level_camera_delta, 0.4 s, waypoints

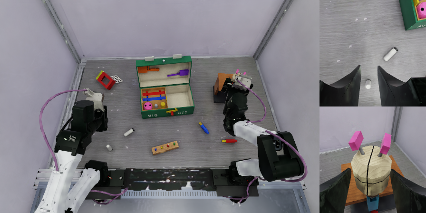R 340 736 556, 34 -9 94, 94 -1 -34, 61. L -261 742 367, 5 64 76, 100 1 -8, 24. Camera 955, -2 87 50, 100 2 0

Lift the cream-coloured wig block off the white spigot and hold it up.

R502499500500501500450 L500500500500500500499
